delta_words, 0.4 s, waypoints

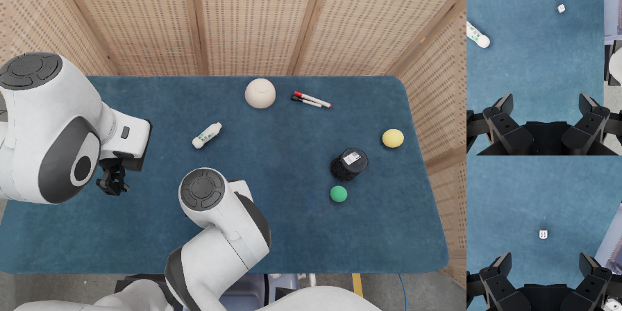R -46 722 94, 0 100 0, 31 0 -95, 85. L -233 576 185, -1 100 -4, -11 -4 -99, 85. Camera 873, 0 94 35, 100 0 0

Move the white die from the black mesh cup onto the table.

R left 1 down 2 away 3 tipaway 0 open 1
